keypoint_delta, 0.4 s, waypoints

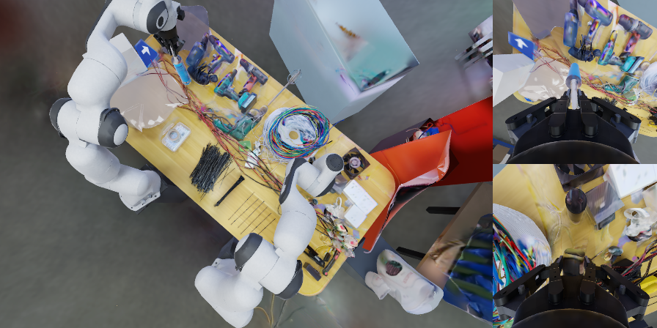R 328 1288 148, -1 100 0, 27 0 -96, 43. L -308 1055 645, -6 98 -17, 94 0 -33, 14. Camera 1406, 1 99 15, 100 -1 0

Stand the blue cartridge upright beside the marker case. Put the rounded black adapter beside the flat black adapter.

R497481346517500462483501537 L444486358486500504512501495
